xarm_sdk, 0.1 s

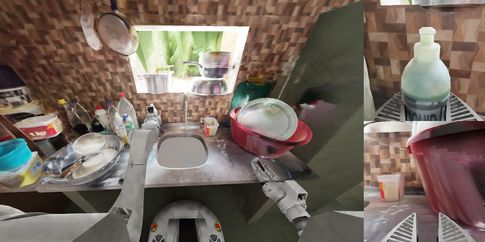R 261 -397 176, 100 4 0, 4 -100 0, 29. L 555 237 328, 94 23 -27, 24 -97 0, 58. Base. Camera -118 27 679, 86 0 -50, 0 -100 0
right.set_servo_cartesian([260.8, -397.4, 176.4, -83.0, -89.8, -94.7])
right.set_gripper_position(203)
left.set_servo_cartesian([554.9, 236.9, 328.1, 179.9, -74.3, 13.7])
left.set_gripper_position(412)
base.move(0.0, 0.0, 0.0)

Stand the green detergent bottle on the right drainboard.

right.set_gripper_position(213)
left.set_servo_cartesian([542.7, 181.4, 327.2, 179.4, -74.2, 9.1])
left.set_gripper_position(127)
base.move(0.0, -0.1, 0.0)
